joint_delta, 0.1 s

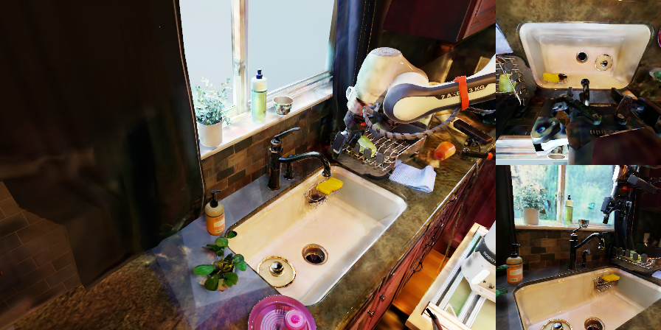R joints 16 -13 8 -125 -3 122 22, 484 209 310, 18 1 -98, -4 100 0, 90. Camera 35 1016 880, 61 -53 -58, -66 -76 0

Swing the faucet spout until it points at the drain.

done
